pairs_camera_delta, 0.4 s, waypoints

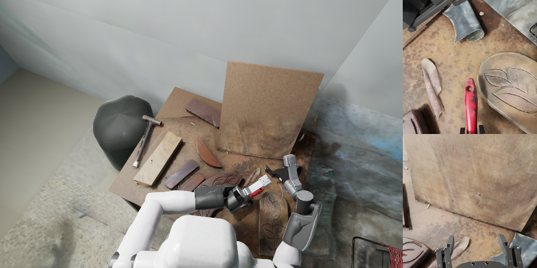R 356 156 1147, -17 -41 89, 98 -16 11, 70. L 246 317 1200, 41 21 88, 50 76 -42, 21. Camera 1260, 2 -49 -87

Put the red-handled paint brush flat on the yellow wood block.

L: position x=-84 y=-81 z=-10 rotation rx=+0.3 ry=-2.8 rz=-5.2 grip=-21
